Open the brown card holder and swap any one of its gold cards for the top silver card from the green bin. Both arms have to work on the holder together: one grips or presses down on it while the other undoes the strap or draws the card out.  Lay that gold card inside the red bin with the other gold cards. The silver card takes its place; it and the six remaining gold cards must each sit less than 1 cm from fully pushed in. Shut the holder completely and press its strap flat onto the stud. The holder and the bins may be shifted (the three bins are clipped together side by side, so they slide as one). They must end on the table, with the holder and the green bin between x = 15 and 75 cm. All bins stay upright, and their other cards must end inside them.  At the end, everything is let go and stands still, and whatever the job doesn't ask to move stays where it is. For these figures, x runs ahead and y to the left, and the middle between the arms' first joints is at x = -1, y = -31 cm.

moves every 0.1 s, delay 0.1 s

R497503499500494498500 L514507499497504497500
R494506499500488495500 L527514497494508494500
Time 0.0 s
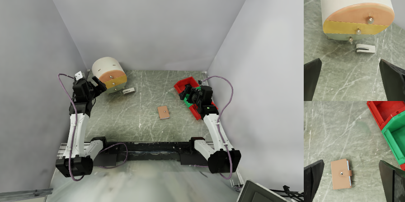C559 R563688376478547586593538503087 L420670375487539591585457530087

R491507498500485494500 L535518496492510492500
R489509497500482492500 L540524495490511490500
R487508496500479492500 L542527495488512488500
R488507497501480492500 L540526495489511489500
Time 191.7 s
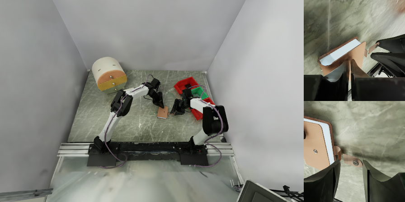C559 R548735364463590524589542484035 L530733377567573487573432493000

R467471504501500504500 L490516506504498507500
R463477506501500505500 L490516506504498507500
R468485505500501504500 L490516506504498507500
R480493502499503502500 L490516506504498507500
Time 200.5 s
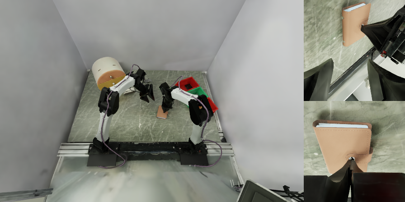C559 R532733366495600509597506479000 L506714381567573487573432493050

R522432485514501508540
R529429479517501510540
R525454481511500506540
R514479486504498503512
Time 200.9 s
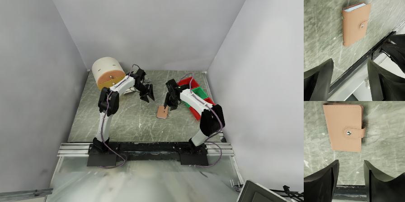C559 R539711363487596527595519476043 L506715381567573487573432493050

R503499493499496500507
R500507494497496499500
R500505494498496500500
R499504495498496500500
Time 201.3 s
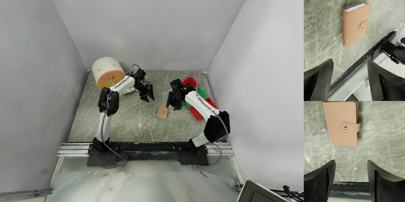C559 R540710362487595527595519476050 L506715381567573487573432493050

R499502496499497500500
R499500498
hold
hold
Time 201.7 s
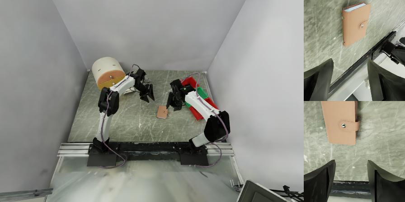C559 R540711361487596526596519479050 L506715381567573487573432493050

hold
hold
hold
hold
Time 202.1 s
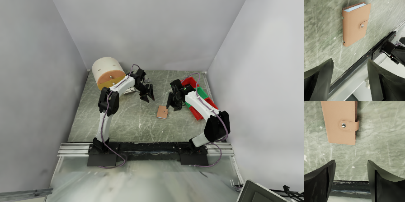C559 R540711361487596526596519479050 L506715381567573487573432493050

hold
hold
hold
hold
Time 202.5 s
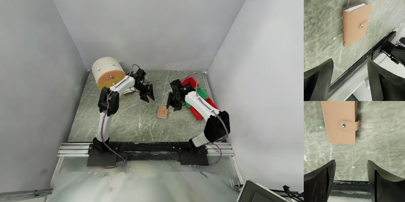C559 R540711361487596526596519479050 L506715381567573487573432493050

hold
hold
hold
hold
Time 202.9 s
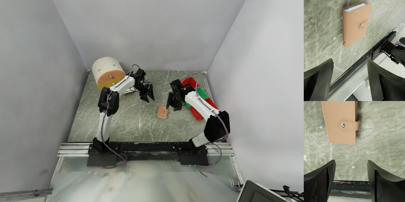C559 R540711361487596526596519479050 L506715381567573487573432493050

done
